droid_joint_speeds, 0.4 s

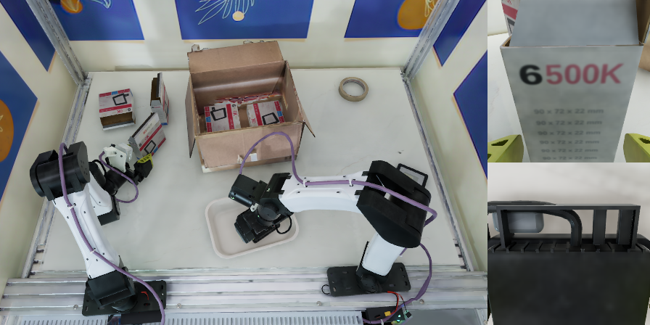R joints 60 97 54 -39 4 30, 167 -50 24, 13 9 -99, 50 -87 -1, 93. L joints 17 130 32 88 50 9, 414 293 39, 82 -55 -14, -56 -83 0, 57. Camera -175 18 942, 51 -3 -86, -7 -100 -1

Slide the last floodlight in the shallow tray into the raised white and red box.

[0.09, -0.10, -0.11, 0.05, 0.03, 0.11, 0.00, 0.00, 0.00, 0.00, 0.00, 0.00, 0.00, 0.70]
